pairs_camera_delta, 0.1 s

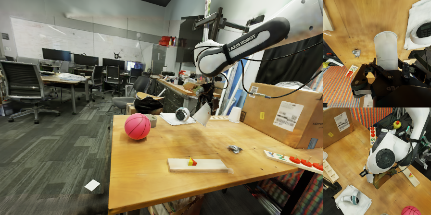R 255 23 705, 21 90 39, -26 -33 91, 69. Camera 330, 13 -95 -29

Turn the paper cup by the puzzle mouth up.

position x=-1 y=+15 z=-11 rotation rx=-4.6 ry=-5.4 rz=+12.4 grip=-1
